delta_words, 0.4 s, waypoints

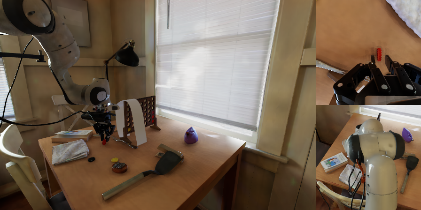R -302 397 827, -1 100 0, -96 -1 28, 30. Camera 429, 0 23 97, 100 0 0

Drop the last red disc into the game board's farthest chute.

R left 1 near 5 tipaway 0 close 30
